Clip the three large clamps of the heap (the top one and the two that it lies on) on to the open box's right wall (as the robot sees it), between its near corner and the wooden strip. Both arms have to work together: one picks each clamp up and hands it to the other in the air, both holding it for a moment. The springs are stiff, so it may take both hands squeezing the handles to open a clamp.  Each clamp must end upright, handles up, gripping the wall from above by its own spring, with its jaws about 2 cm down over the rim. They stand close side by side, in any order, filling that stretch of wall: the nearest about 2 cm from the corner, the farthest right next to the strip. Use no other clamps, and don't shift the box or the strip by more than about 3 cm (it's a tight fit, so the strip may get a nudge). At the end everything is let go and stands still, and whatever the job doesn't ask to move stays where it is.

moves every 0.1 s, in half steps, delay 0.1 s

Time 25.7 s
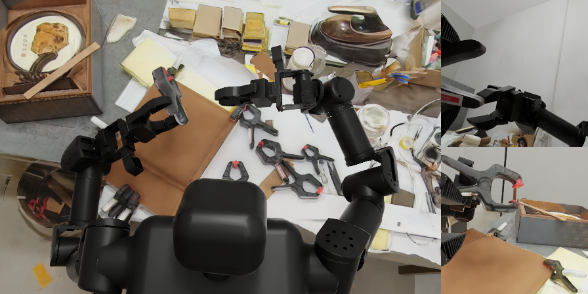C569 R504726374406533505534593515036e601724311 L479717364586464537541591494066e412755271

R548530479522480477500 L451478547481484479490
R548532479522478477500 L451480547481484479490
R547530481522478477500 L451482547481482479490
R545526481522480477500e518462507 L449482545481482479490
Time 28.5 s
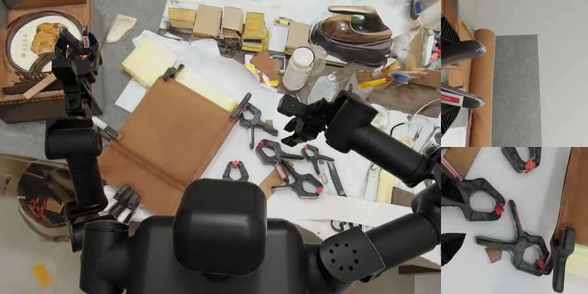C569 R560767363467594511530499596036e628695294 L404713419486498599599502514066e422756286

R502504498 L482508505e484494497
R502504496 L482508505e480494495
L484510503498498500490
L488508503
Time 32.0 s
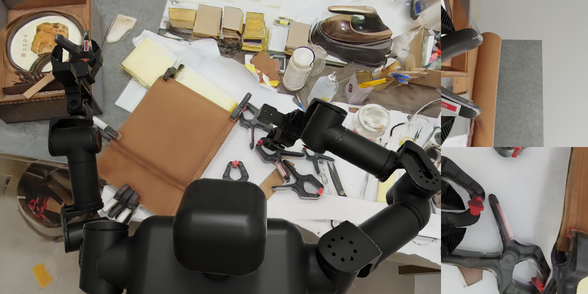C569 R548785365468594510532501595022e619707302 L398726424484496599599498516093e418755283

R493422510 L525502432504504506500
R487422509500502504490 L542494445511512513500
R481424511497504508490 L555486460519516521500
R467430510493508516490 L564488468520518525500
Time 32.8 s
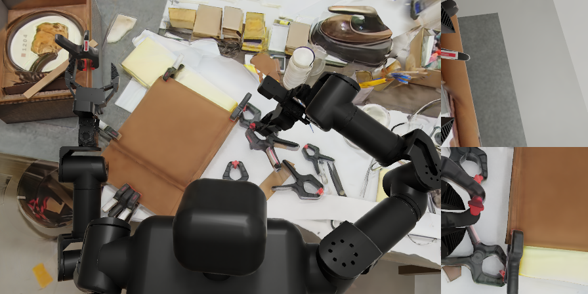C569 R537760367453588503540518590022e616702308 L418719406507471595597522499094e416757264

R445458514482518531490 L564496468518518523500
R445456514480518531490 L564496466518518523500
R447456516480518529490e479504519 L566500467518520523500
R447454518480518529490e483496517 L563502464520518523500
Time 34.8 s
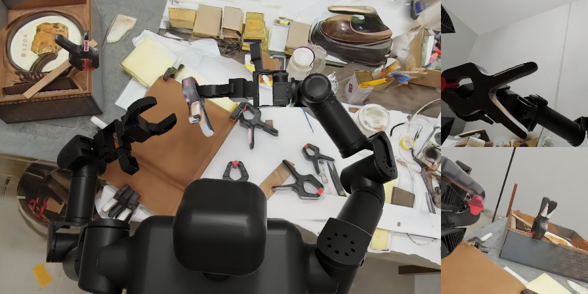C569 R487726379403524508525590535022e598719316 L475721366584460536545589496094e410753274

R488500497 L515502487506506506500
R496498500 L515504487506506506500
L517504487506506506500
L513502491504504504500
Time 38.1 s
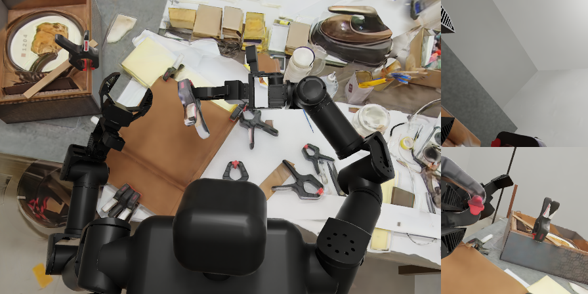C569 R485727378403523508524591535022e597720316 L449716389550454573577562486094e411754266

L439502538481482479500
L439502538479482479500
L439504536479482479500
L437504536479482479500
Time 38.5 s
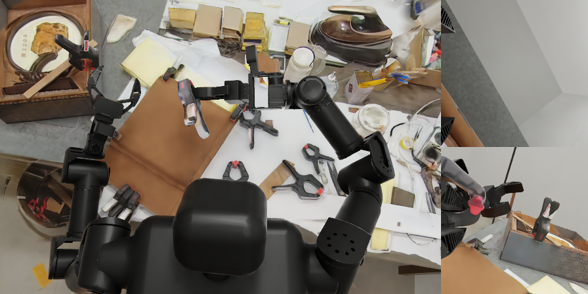C569 R485727378403523508524591535022e597720316 L436717398534459585587547488094e412756264

L438508534480482477500
L438508532482482477500e522510506
L438508532480482477500
L436506532480480477500
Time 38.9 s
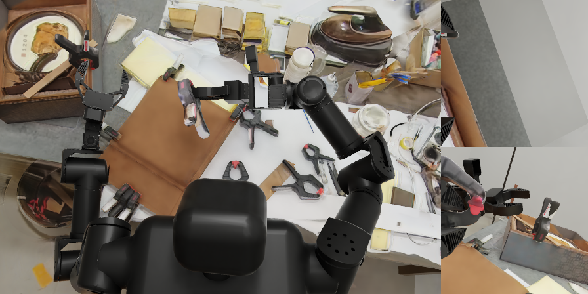C569 R485727378403523508524591535022e597720316 L425720404518468593594533493094e415757263

L436506528482480477500
L440510528482482477500
L463502517489490487500
L467498512491490489500
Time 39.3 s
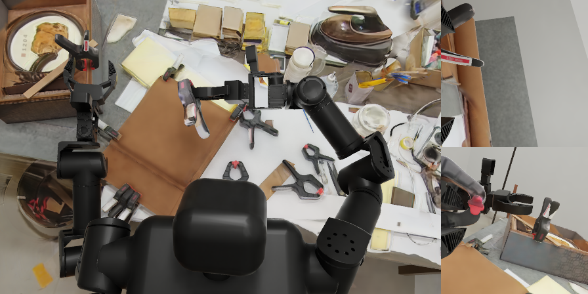C569 R485727378403523508524591535022e597720316 L412724411501482598599516502094e417758267

L461508513487488485500
L463504513489488485500
L473500510493492491500
L479500509495494492500
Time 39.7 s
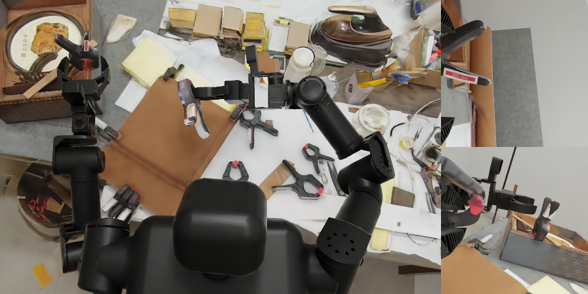C569 R485727378403523508524591535022e597720316 L405726414492491599599507509094e418758271

L479502507495494492500
L482502505496494494500
L484500505496496496500
L486502505496496494500e491496507
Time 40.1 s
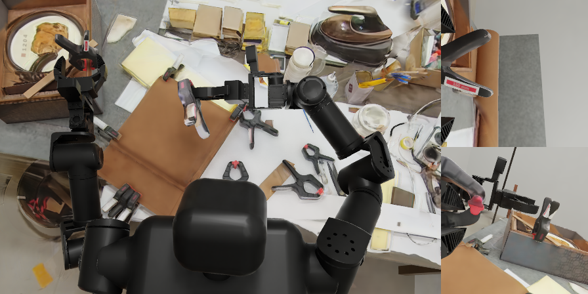C569 R485727378403523508524591535022e597720316 L402727415488496599599503512094e419758274

L484502505496494494500
L486504505494496496500
L490504505
L492498501
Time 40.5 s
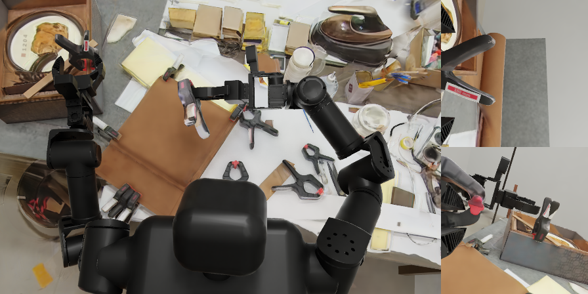C569 R485727378403523508524591535022e597720316 L400728416485500599599500515094e418757275

L494500500
L496498500
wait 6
L495498518
L492496534
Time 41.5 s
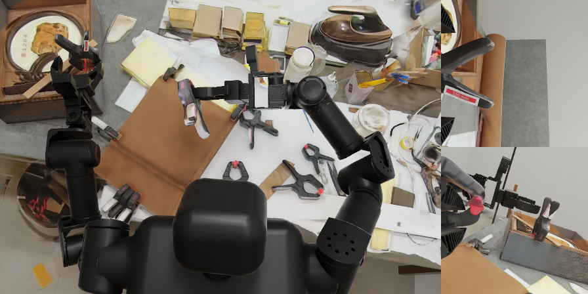C569 R485727378403523508524591535022e597720316 L399728416485500599599500515094e417756276

L493492542
L495492538
L496492528
L498490526
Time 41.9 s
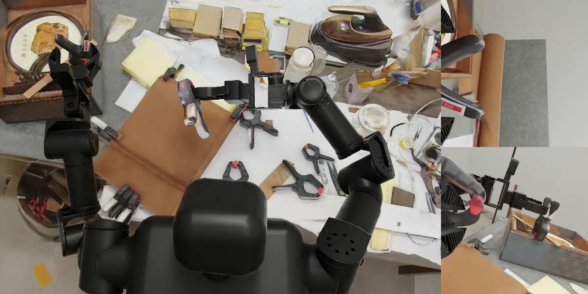C569 R485727378403523508524591535022e597720316 L397726423484500599599500516094e417754283

L498486528
L501488518500500500480
L502496506500500500480
L502500500500500500482
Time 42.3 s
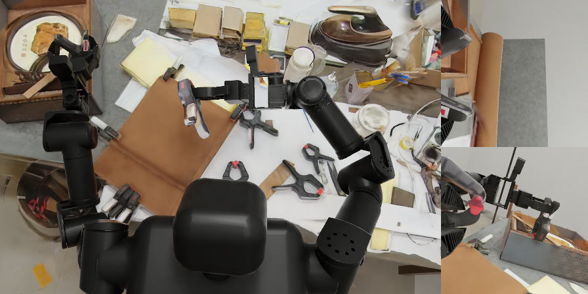C569 R485727378403523508524591535022e597720316 L396724427485500599599500515089e416753287

L502500500500500500488
L502500500500500500491
L502500500500500500492
L502500500500500500492
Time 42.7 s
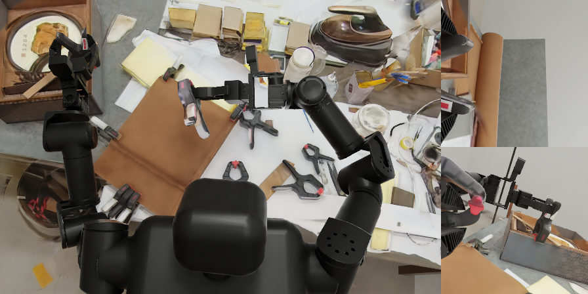C569 R485727378403523508524591535022e597720316 L396724427485500599599500515082e416753287

L502502500
L502504500
L502508498
L500512498
L500514498
L500512498
L500508500
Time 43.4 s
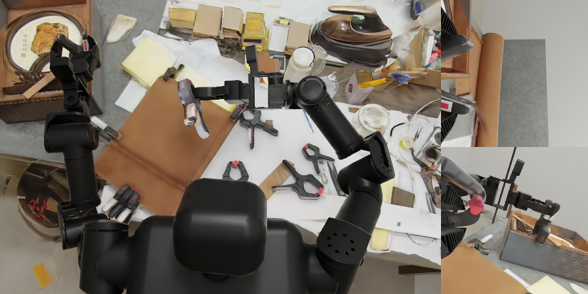C569 R485727378403523508524591535022e597720316 L396726427484500599599500516082e417753286

L500504500
hold
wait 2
L500502498500500500509
hold
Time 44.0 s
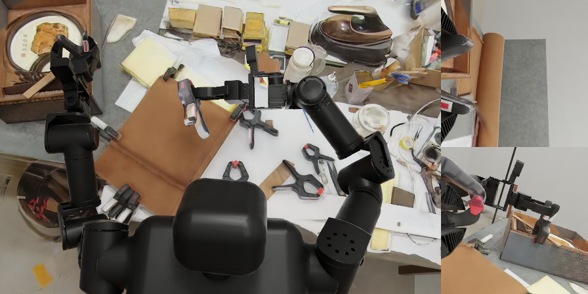C569 R485727378403523508524591535022e597720316 L396726427484500599599500516082e417753286

L500498498500500500514
L500496498500500500510
L498498500500500500506
hold
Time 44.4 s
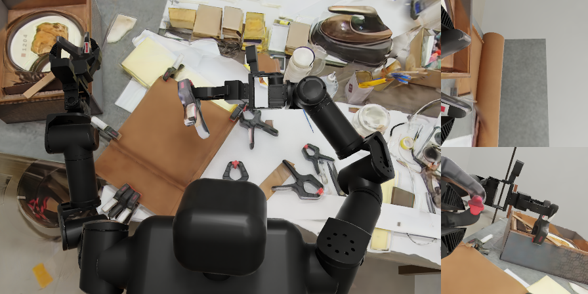C569 R485727378403523508524591535022e597720316 L397726427485500599599500515093e417754286

hold
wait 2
L504504476
L507506452
L514508439502500502500
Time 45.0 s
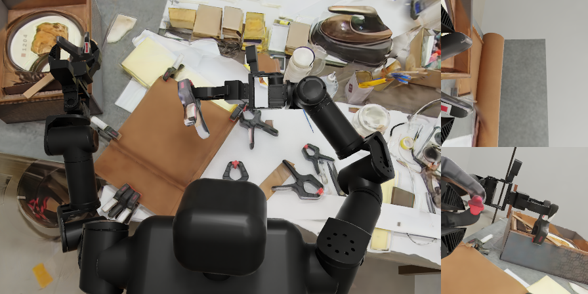C569 R485727378403523508524591535022e597720316 L397726424485500599599500515094e417754283

L521508435504502504500
L538498444509510511500
L549488457517516519500
L558484468520518523500
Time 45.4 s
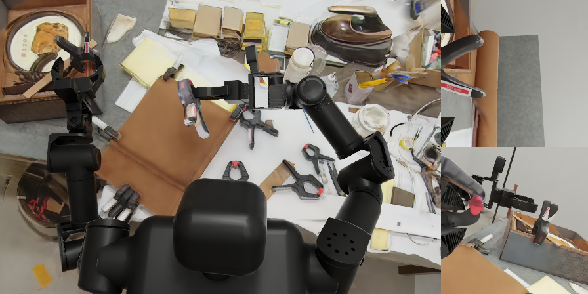C569 R485727378403523508524591535022e597720316 L402725413489493599599504511094e417757271

L564488472520518523500
L566492474518518523500
L566494472518520523500
L564494470521520521500
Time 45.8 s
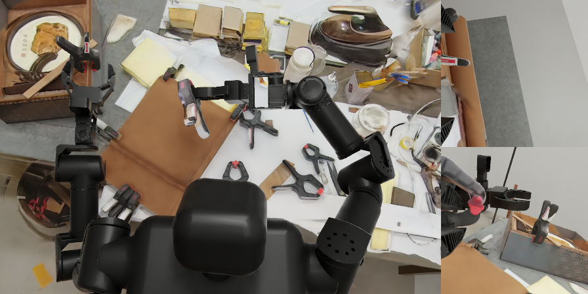C569 R485727378403523508524591535022e597720316 L413721408502478598598519502094e416757264

L562496470519518521500
L562498470518518523500
L562496468520518523500
L562500468519518521500
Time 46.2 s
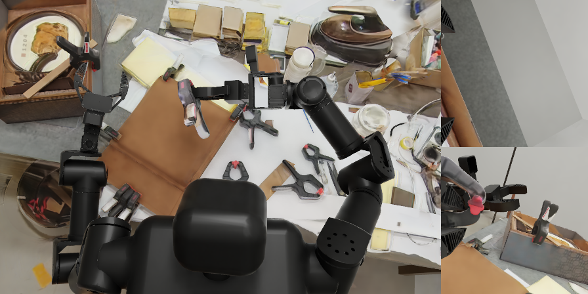C569 R485727378403523508524591535021e597720316 L427717400522463590592538492094e414756262

L562500466519518521500
L561500464519518521500
L560502466519516521500
L561500464519516521500
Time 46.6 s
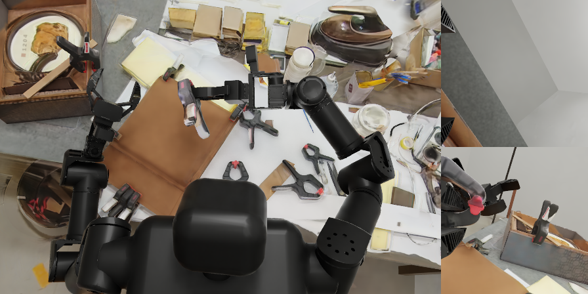C569 R485727378403523508524591535021e597720316 L440716393540456581584553488094e412755262

L561500462519518521500
L559502462521518521500
L559504462521518521500e503500520
L557506462519518521500
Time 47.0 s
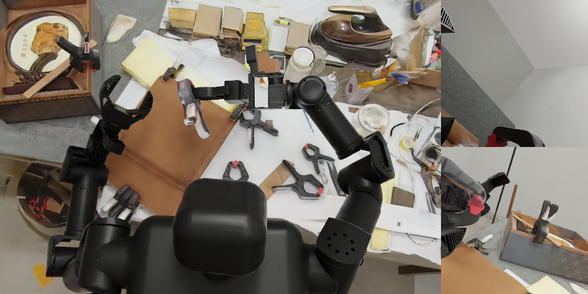C569 R485727378403523508524591535021e597720316 L452716385556453568572568487094e411755265

L555506460519516519500
L555508458521518521500
L555508458521518521500
L553510460521516521500
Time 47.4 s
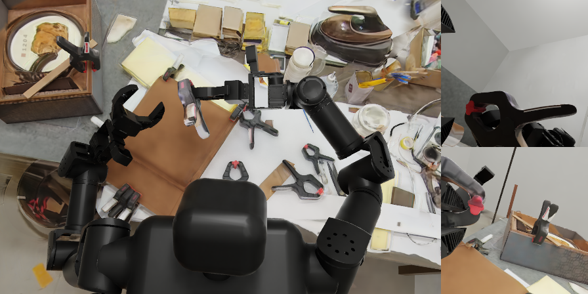C569 R485727378403523508524591535021e597720316 L464718376571454553559580489094e410754269

L553512458519516519500
L532506474511510511500
L526506478509510511500
L530510474511512513500
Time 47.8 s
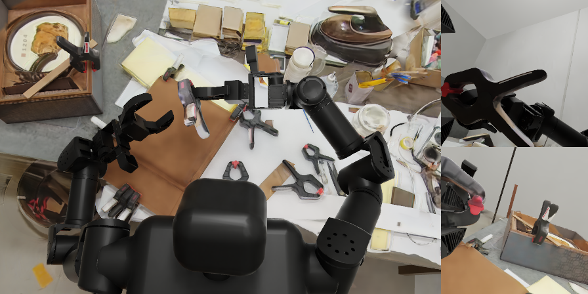C569 R485727378403523508524591535021e597720316 L472720369581458541549587494094e410754273

L530508474513510513500
L521506483510506507500
L515504487506506504500
L515504487506506506500
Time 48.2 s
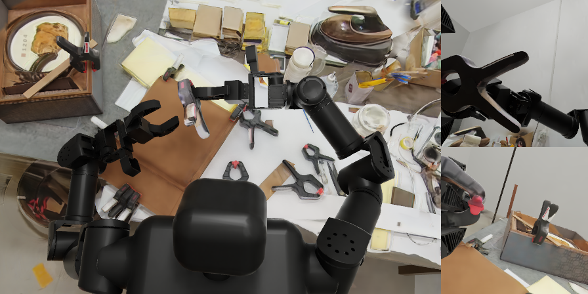C569 R485727378403523508524591535021e597720316 L477721364586461533542591498094e410753275

L515506487506506506500
L513504489506504504500
L513504491504504504500
L511502491504504504500
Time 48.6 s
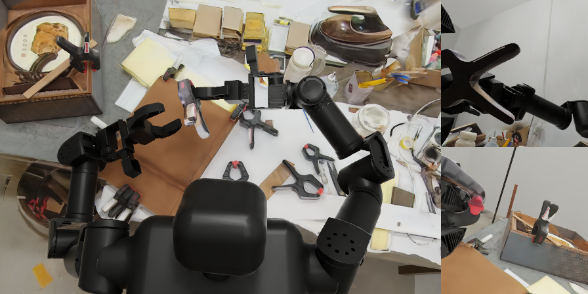C569 R485727378403523508524591535021e597720316 L479722362589464529538592500094e410753276

L513504489504504504500
L511504489504504504500
L507500492e492494501
L504500496
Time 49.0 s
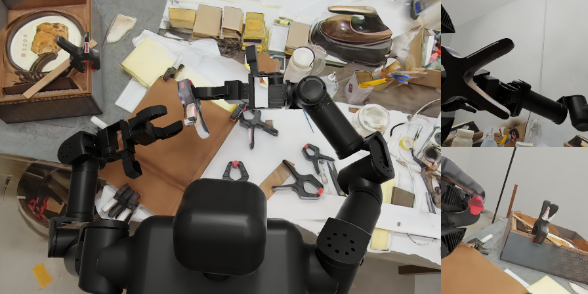C569 R485727378403523508524591535021e597720316 L481723361590465526536593501094e410753277

hold
hold
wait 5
L524490504502500500500
L548484505504500500500
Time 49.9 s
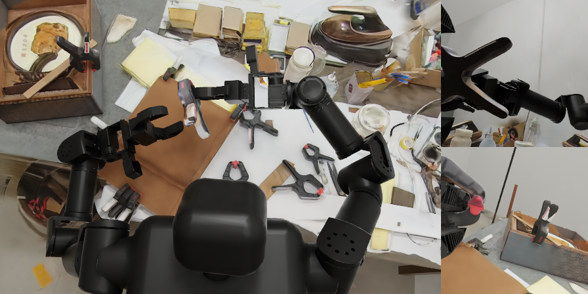C569 R485727378403523508524591535021e597720316 L482723361590466526535594501094e410752277

L566478503508502501500
L568476503508502503500
L553480484
L537486464
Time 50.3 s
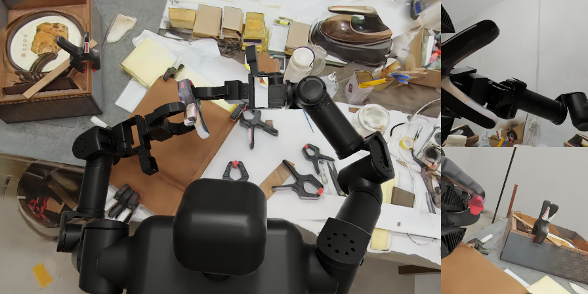C569 R485727378403523508524591535021e597720316 L494719361591466524534594505094e416755279

L518498471
L505500484
R502502502498500500490 L501500490502500500461
L501500490502502500461
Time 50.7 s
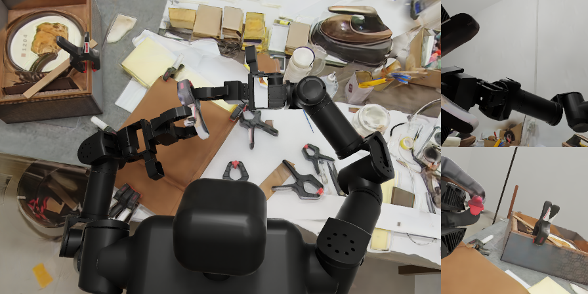C569 R484727378403523507524591535021e597720316 L497718358591466524534594505094e417756276

R502504502494502498490 L499500490502502498463
R502504500490504497490 L497500488500502498464
R504506500488506497490 L495502486500502500464
R504506500486506497490 L495504484502502500466
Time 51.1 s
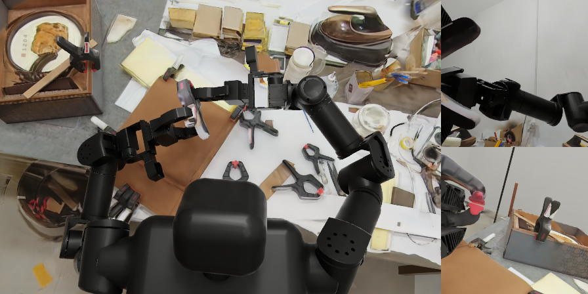C569 R485727377403525507526591531021e597720316 L497718357591465524534594506090e418757276

R502506498486506497490 L495504484502502500468
R504506498484506497490 L495502484500502500472
R502506496484506497490 L495502482500502500475
R502506498486506497490 L495504484502502500478
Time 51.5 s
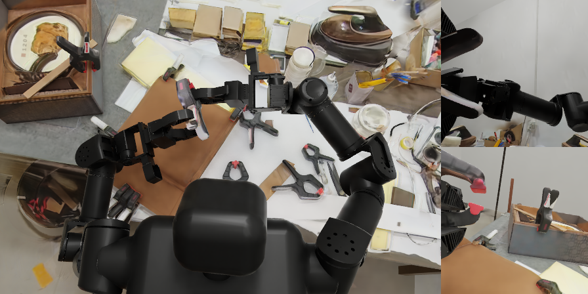C569 R486729377405529508530593519021e598720315 L495719356590465525534594505077e417757274

R502506498488504499490 L497504490502502500481
R502504498490504499490 L496502494500504500484
R502502500494502500490 L498500496500504500486
L500500496502502500488
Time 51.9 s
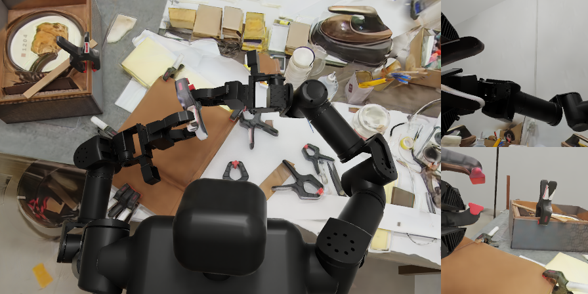C569 R486730377405531509532594512021e599720314 L494719355591465524534594505068e416756273

R502500498498500500516 L502500494500502500488
R504498498498500500516 L500500494500502500489
R526490496500500500513 L476506500498500498490
R549484491500500500506 L451512509
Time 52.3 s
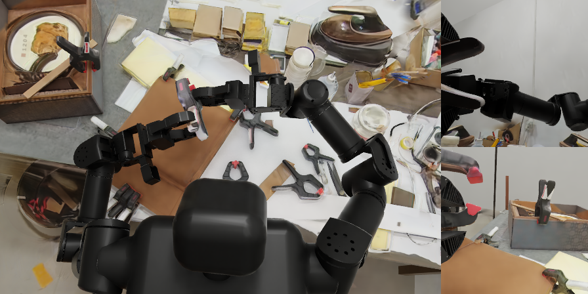C569 R487730377405531510532594510032e600720314 L494719354591465523535594505067e416756273

R565480492 L438502528489490489490
R567480491502498498500 L441486540483484483490
R567494495507492490500 L445482544479482481490
R566504499511490483500e512476501 L445480546479484479490
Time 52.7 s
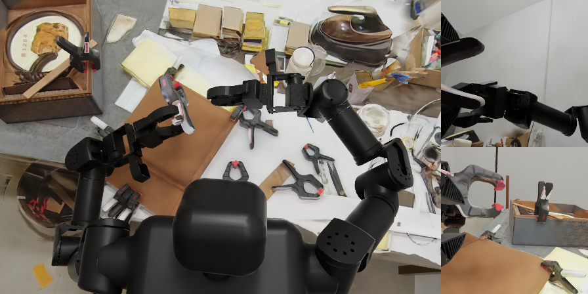C569 R500727375406532509533594512036e606717311 L483718360585459533543590500067e413755271

R554522506516488475500e499478512 L445480544479484479490
R543532509520486471500 L445482544477482478490
R535534510520484469500 L445484542477482478490
R535534510518484469500 L445486542479484479490
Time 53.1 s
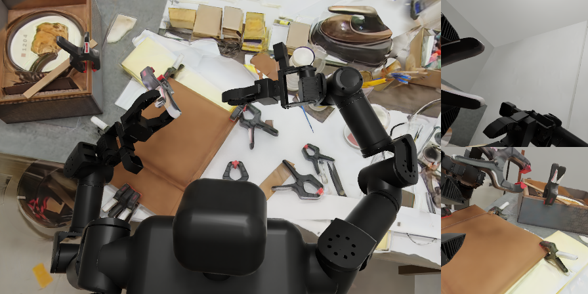C569 R510732377413549506548583526036e606712313 L472714370573453549557582493067e413756266

R537534511518484471500 L443486542479484479490
R539534513520484471500 L441486542479484479490
R539530515520484471500 L441488538479484479490
R539526513518484471500e497458514 L439490538479482479490
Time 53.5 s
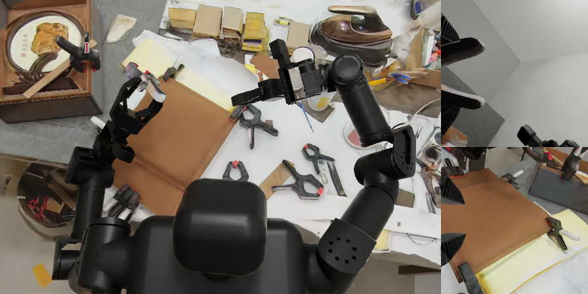C569 R519741379425566505561566543036e603706318 L460711379559451565571570489067e415757263

R541526515518486471500e503454510 L439492538479482479490
R547530515520484467500 L439492538479484479490
R543530513518482467500 L437492536479484479490
R539526515518484469500 L438494534479482479490
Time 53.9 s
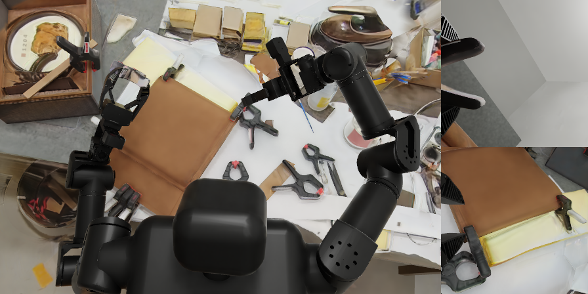C569 R528747384441580508568544558036e603700320 L447710388542455578582556488067e417758260

R541524515518484469500e510462501 L438496534479482479490
R545528515518482469500e514456497 L438496534480484477490
R553530520520484465500 L434498533480482477490
R549534517518484467500 L434496531482482477490
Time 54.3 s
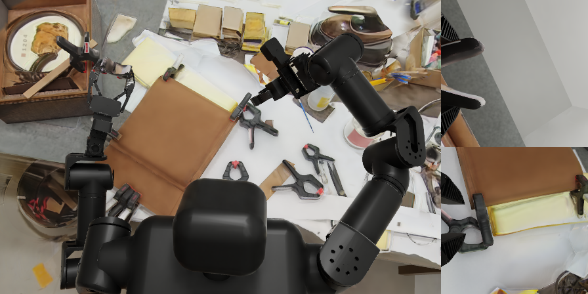C569 R537752389458589515568520570036e603694320 L434710396525463590591540491067e419759259

R535548512514486475500 L436498530482482477490e495498516
R529560510510490479500e506492496 L434498529480482477490e490496521
R518570499503494488500e504502496 L436500528477482478490
R514566497500498494500 L434498526480482477490
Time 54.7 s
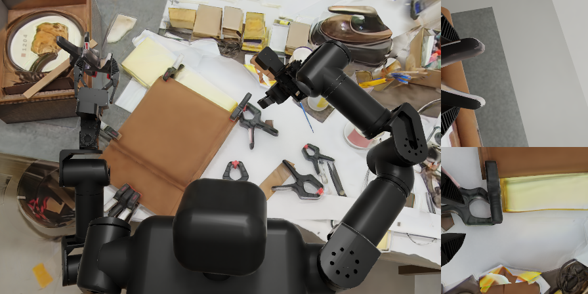C569 R543760392471593522564502577036e604692320 L422712402509474596597524498067e419759262

R510542497 L434500526480482477490
R504518494 L434502524480480477490
L461494513489488485490
L471496516493492489490e486490525
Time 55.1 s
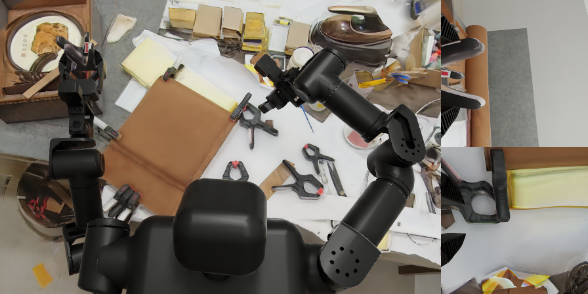C569 R544768392473594522563501577036e605694319 L408715407491491599599507509067e421759271

Re502484500 L466508522491492489490e482488527
Re502480500 L466510522491492491490
R506500500 L477504514494494494490
R502502498 L483502515
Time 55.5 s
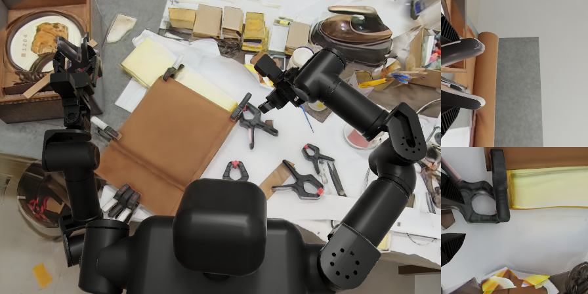C569 R544768392473594522563500577036e605692319 L403716411486498599599501514067e419757277

L487506517
L491508515
L495504514
L495504512498500498490
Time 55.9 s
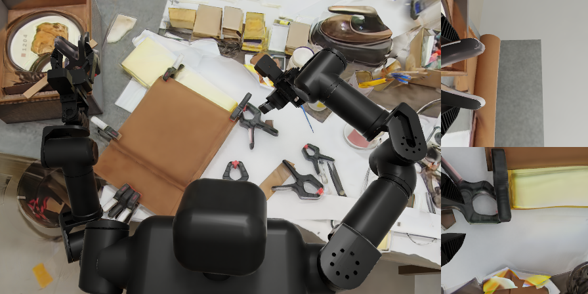C569 R545768392473594522563501577036e605692319 L400717414484499599599500516067e419757279

Re500484500 L493504512
Re500484500 L493504512e486492503
R504500502 L493504510e484492501
L496504506
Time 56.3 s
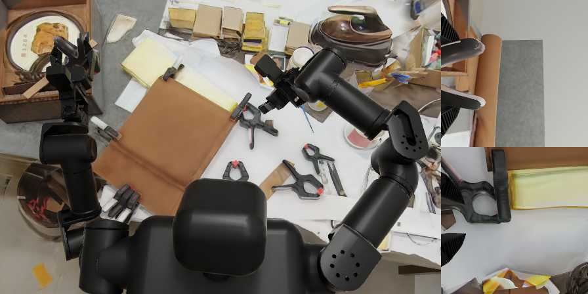C569 R545768392473594522563501577036e605690319 L399718416484500599599499516067e418756281

L500502504
hold
hold
hold
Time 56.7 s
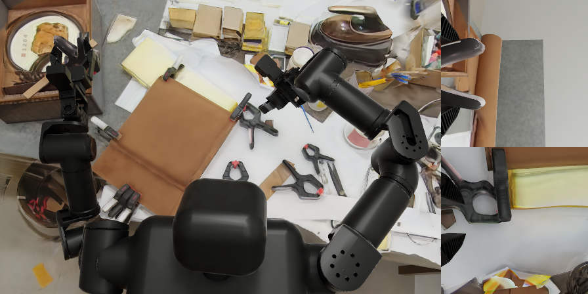C569 R545768392473594522564501577036e605690319 L399719417484500599599499516067e417755281

hold
hold
R489522507 L500510500504500500490
R479544513500502500500 L500520500506500502490
